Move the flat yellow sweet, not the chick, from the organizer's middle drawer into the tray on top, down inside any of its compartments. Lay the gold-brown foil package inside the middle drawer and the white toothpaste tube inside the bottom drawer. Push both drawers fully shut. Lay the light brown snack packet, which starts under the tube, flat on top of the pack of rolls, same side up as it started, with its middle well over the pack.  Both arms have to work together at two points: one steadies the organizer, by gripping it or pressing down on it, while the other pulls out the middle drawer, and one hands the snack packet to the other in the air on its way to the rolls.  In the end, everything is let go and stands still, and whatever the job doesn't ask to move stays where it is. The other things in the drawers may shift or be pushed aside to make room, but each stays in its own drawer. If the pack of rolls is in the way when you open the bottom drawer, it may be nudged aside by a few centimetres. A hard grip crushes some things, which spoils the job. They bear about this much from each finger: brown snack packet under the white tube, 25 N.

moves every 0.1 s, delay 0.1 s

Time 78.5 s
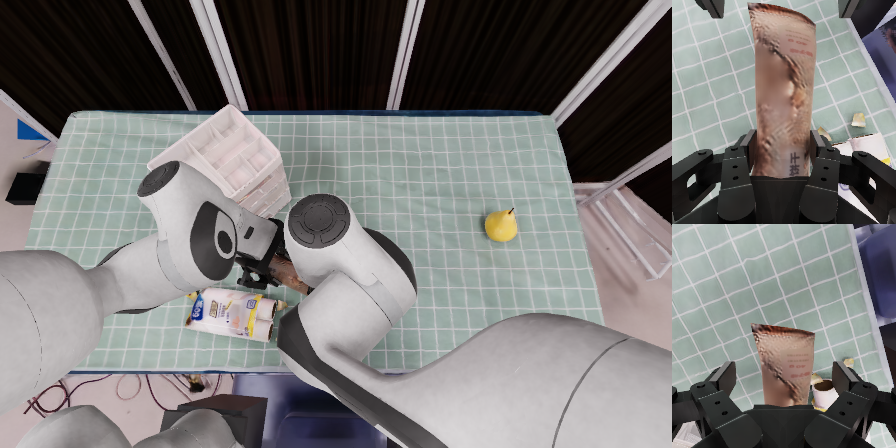C569 R499674288500600501463501407085e567551211 L472688297539591484464500407044e428550222

R548466475 L444507476
R547471473 L434506473
R536479477 L430506471
R527485482e535514469 L431507470
R516491487e519508480 L441511472
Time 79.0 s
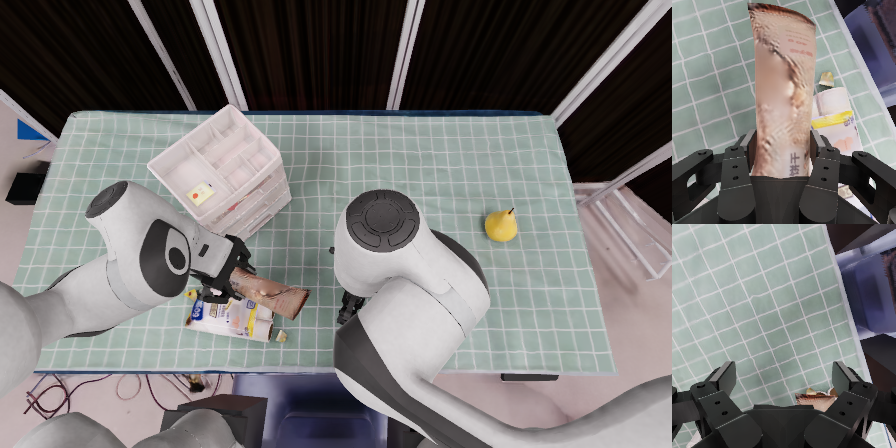C569 R513664281498600500463499407085e586555201 L449692289538591485464499407044e422550217

R511496492 L450514474
R507499495500499497500 L465514480
R507500497500499497500 L476514486
R507500498500499497500 L485510492
R507499498500499497500 L490508496
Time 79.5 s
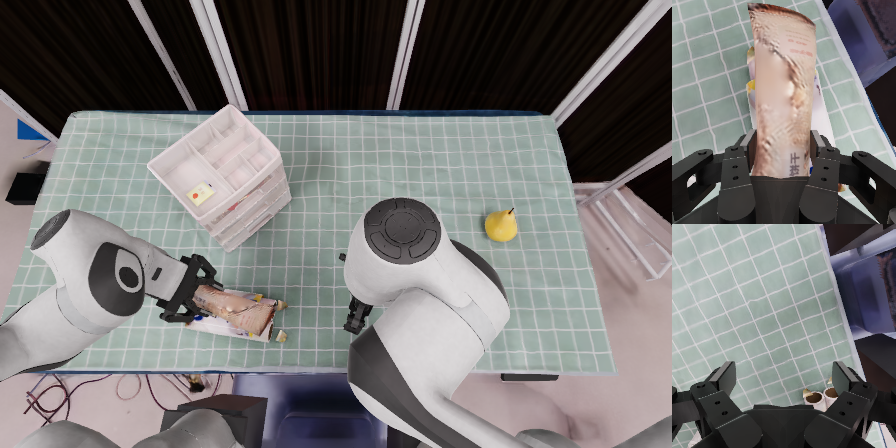C569 R514663280498600500463499407085e590556197 L437696282541590486465501406044e418551213

R506499499500499497500 L492506498
R504499500 L492505499
R502499500 L493504499
L493504500
L493504500
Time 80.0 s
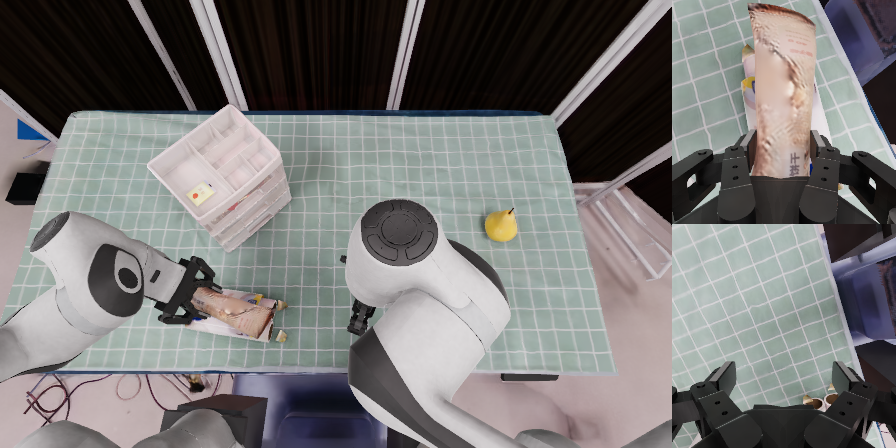C569 R516663279500600500464500407085e590556196 L436697282540590485464501407044e418551214

L495503501
L497502502
L499500503
L500500503
L500499502
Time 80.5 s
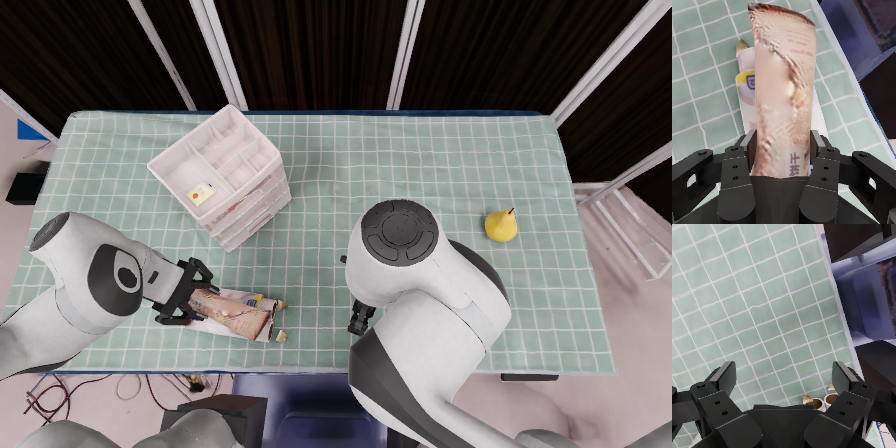C569 R516663279500600500464500407085e590556196 L435698282539591484462500407044e418551216

hold
hold
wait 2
L501507500
L501514500
L501518500
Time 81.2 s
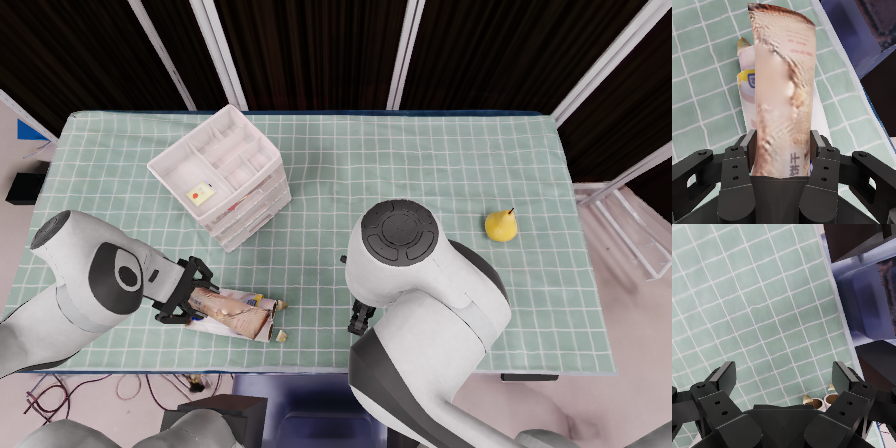C569 R516663279500600500463500407085e590556196 L434698282539591485462500407044e419551217

L502519499
L501516500
L500512501
L500507503
L500504503
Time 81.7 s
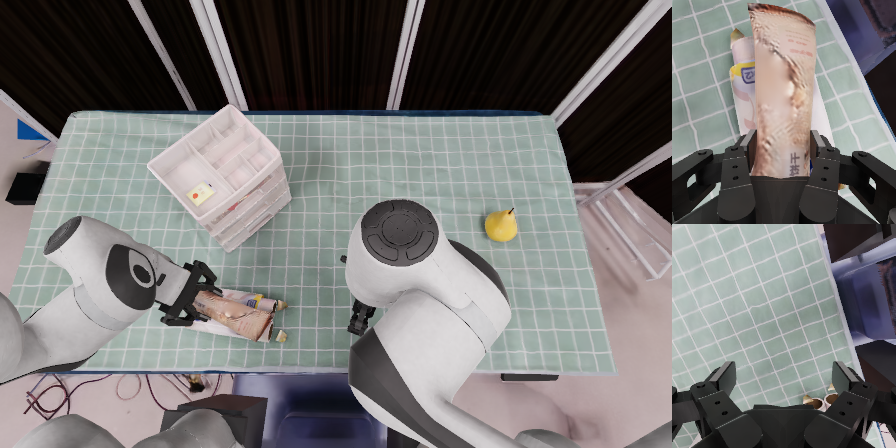C569 R516663279500600500463500407085e590556196 L435703281538591484462499407044e423551224

L500502502
L500502502
L500502501501499499528
L500502501500499499528
L500502501500500499524
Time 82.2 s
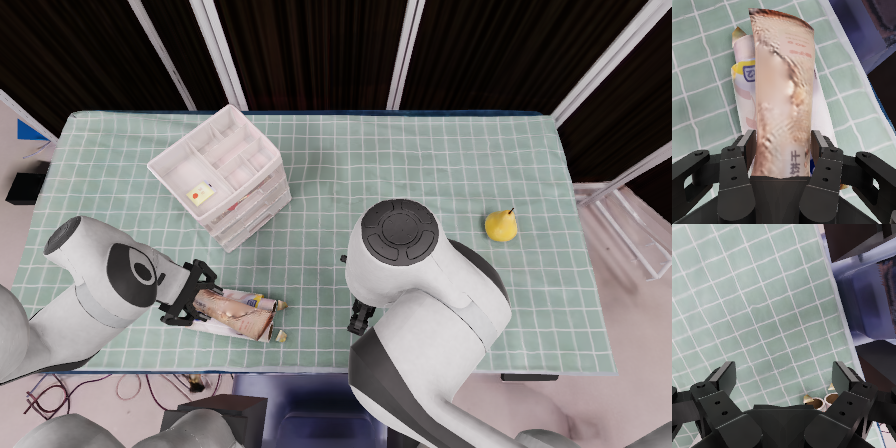C569 R516663279500600500463500407085e590556196 L434704282539591485463500407058e423551225

L501501500500500500514
L502500500500500500505
L502499500
L502498500
L502498500
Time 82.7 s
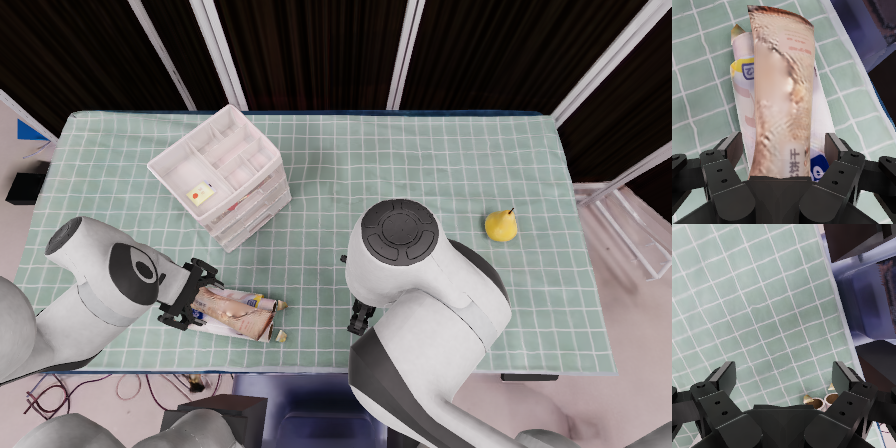C569 R516663279500600500463500407085e590556196 L434704282539591484462500407072e423551225

L502498500
L502498500
L502498500
L502498500
L498491501
L495484502
L491472503
L489461503
L491449501
L493440500
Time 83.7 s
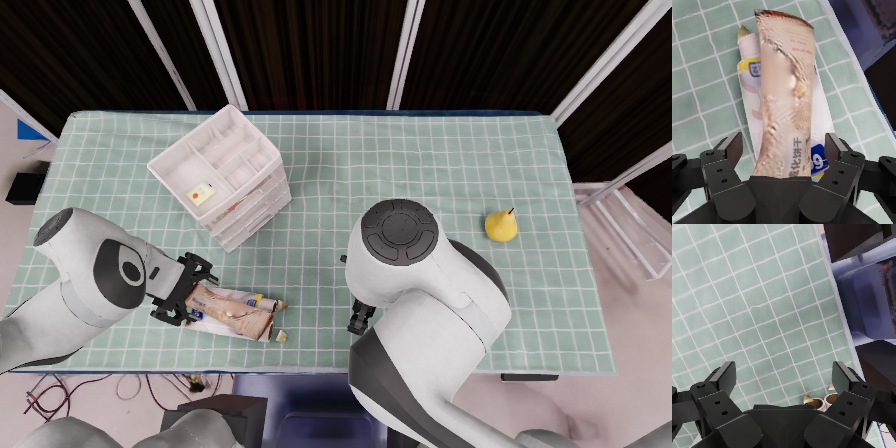C569 R516663279500600500463500407085e590556196 L432696284537591484463500407072e419551215

L496438498
L498439496
L498452494
L497465492
L496481491
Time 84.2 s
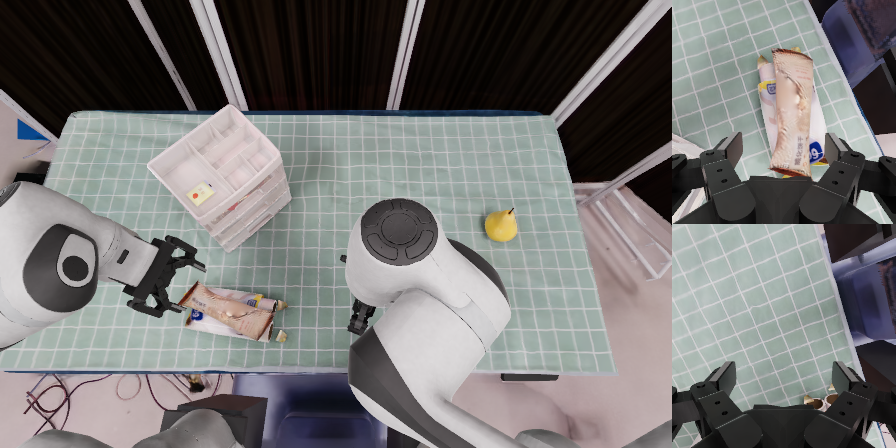C569 R516663279500600500463500407085e590556196 L432677286541590487464503407072e413554196

L495492491497501502500
L494498491496501502500
L493500491496501502500
L493500491496502502500
L493500491496502502500
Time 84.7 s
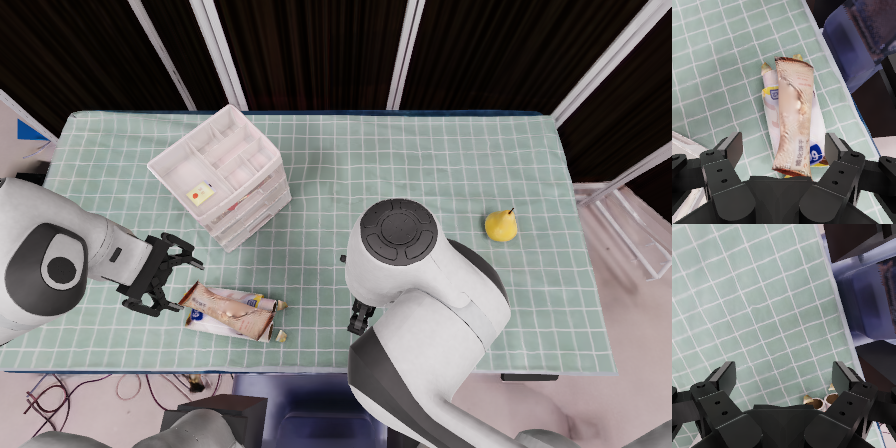C569 R516663279500600500463500407085e590556196 L433675285541590487464503407072e412555192

L493500494497501502500
L495499497
L497499499
hold
hold
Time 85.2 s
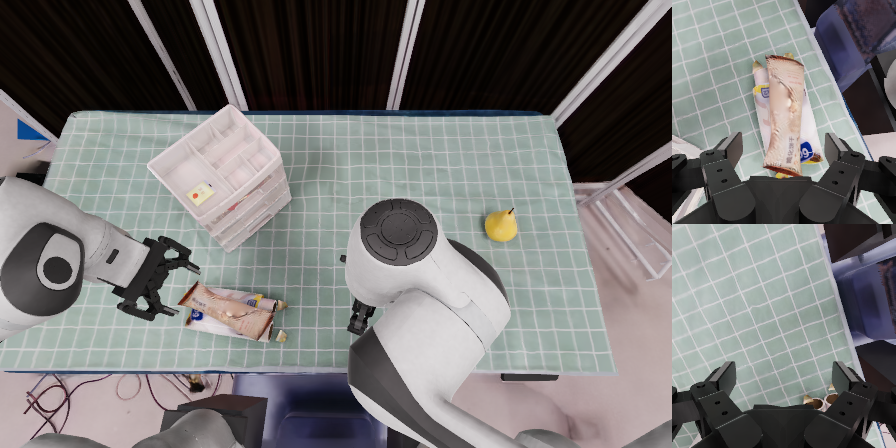C569 R516663279500600500463500407085e590556196 L431674284540590484463500407072e413555191

hold
hold
hold
hold
hold
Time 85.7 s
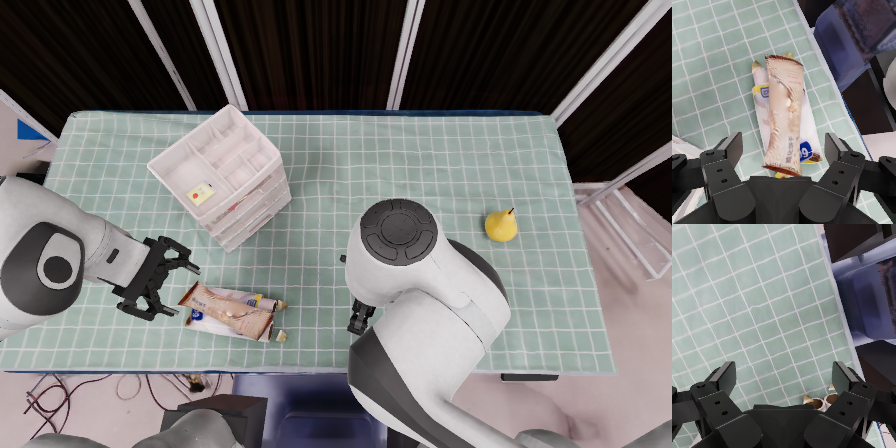C569 R516663279500600500463500407085e590556196 L431674284540590484463500407072e413555191

hold
hold
hold
hold
hold
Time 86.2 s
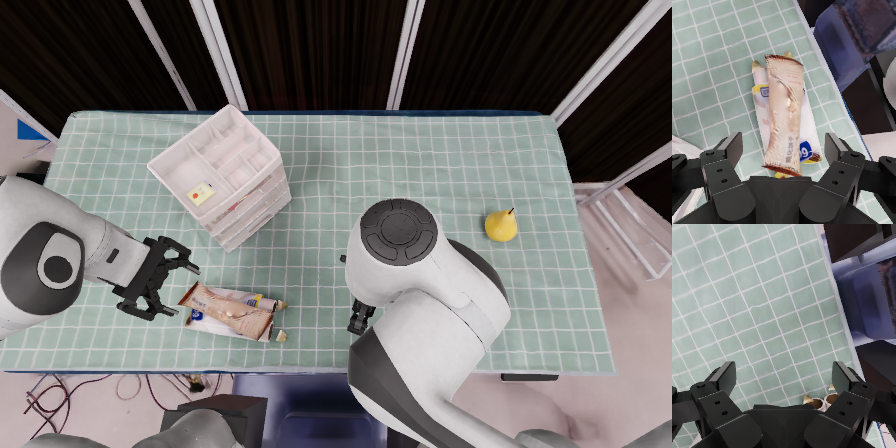C569 R516663279500600500463500407085e590556196 L431674284539591484463500407072e413555191

hold
hold
hold
hold
hold
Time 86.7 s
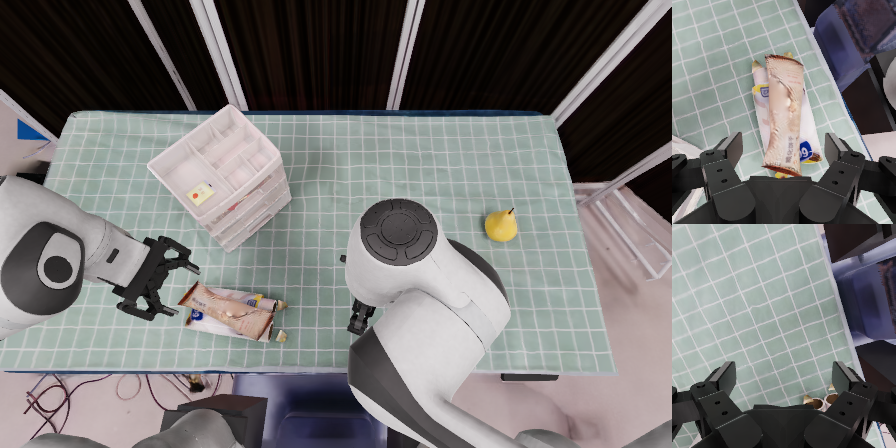C569 R516663279500600500463500407085e590556196 L431674284539591484463500407072e413555191

done
